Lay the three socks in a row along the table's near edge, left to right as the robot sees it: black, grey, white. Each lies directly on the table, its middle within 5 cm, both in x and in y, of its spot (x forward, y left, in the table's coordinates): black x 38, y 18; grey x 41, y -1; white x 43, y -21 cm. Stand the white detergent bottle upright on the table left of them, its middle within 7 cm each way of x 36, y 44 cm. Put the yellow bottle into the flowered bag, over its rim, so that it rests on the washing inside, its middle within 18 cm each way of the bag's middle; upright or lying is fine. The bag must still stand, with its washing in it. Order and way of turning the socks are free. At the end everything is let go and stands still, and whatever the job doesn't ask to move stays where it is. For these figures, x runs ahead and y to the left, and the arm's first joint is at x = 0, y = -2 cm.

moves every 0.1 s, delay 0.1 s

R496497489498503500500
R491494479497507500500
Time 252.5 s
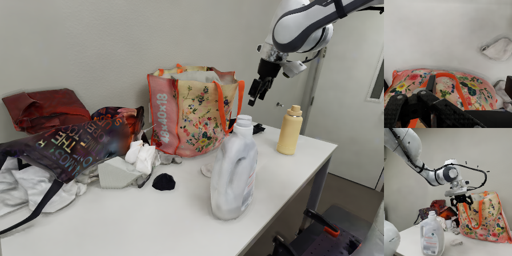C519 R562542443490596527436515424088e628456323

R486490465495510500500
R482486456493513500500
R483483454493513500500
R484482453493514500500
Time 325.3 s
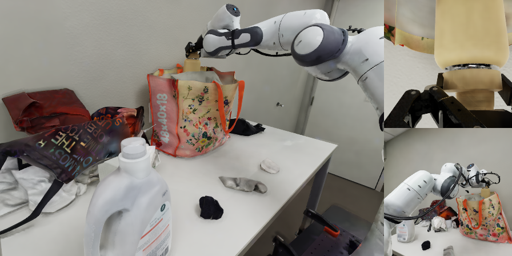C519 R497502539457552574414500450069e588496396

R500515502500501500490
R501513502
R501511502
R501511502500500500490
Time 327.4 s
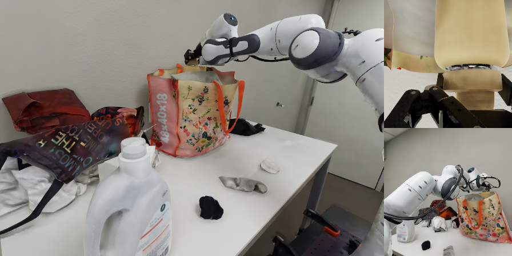C519 R497509540457552574413500450069e588497397

R501502499499500499519
R500504499498500499513
R503504491498500499505
R507502482
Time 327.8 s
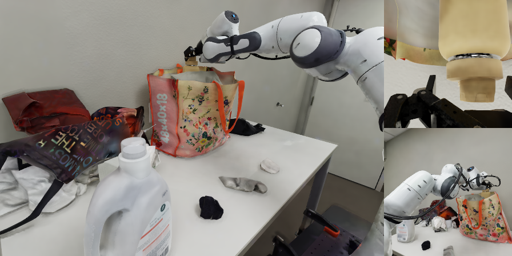C519 R498506540458551575413501450088e588495396

R515489469
R523476459
R529467451
R530464446
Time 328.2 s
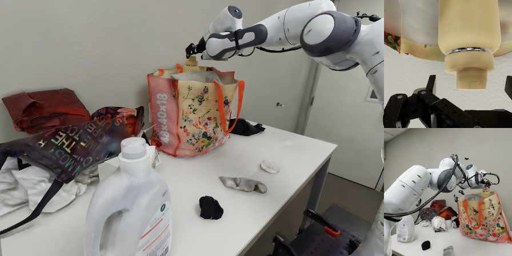C519 R502499533458551575413501451088e593484389

R528462444
R525462445
R516478459
R508494473498498498500
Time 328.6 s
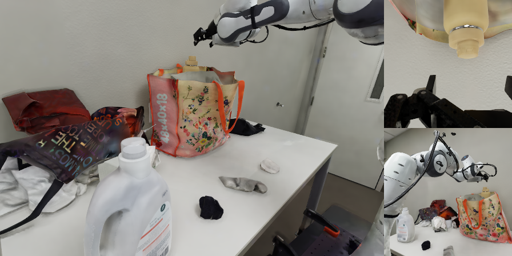C519 R511484519458551575412499452088e600471378

R501507485498498498500
R497511494498497498500
R495509498499497499500
R494505500
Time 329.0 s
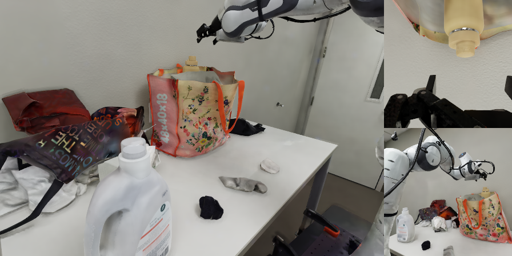C519 R512485516459552575412500452088e602467372

R494501500
R495500501
R496499502
R498500503
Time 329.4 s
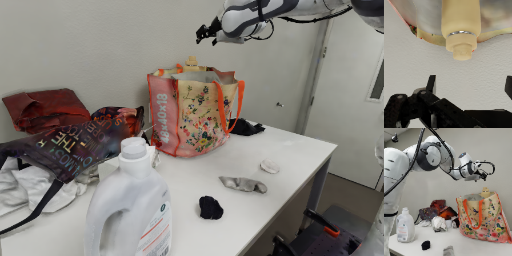C519 R511486515458553574413500450088e603467373

R498500504
R499499503
R498498503
R498497503
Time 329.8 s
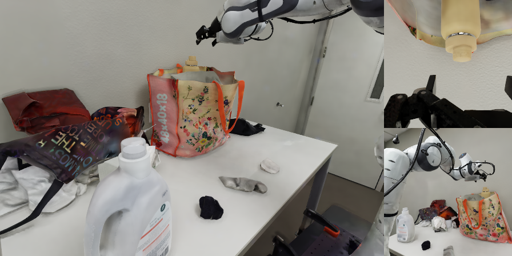C519 R511486515458553573413500450088e603467373

R498497502
R499498502
R499499501
hold
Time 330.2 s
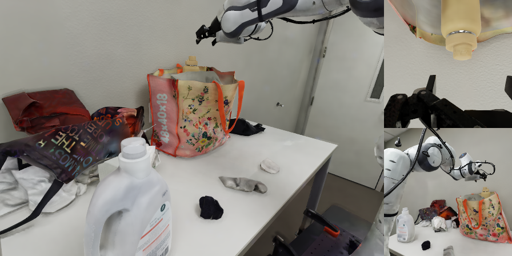C519 R511486516458553574413500450088e603468373

hold
hold
hold
hold
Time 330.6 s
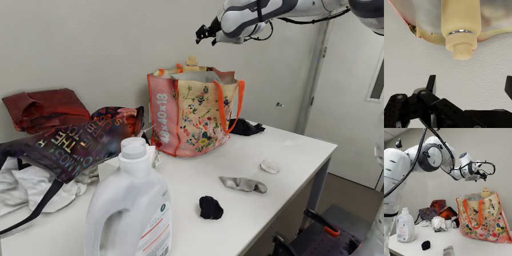C519 R511486516457553574413500450088e603468373

hold
hold
hold
hold
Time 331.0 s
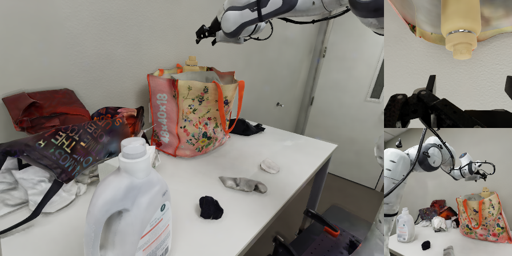C519 R511486516457552574413500450088e603468373

hold
hold
hold
hold
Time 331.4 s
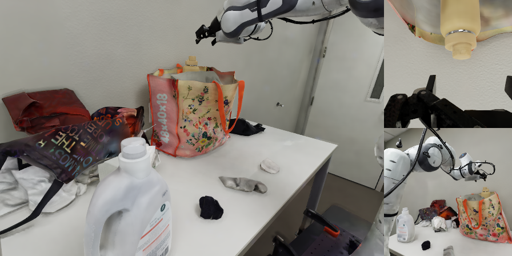C519 R511486516457552574413500450088e603468373

done
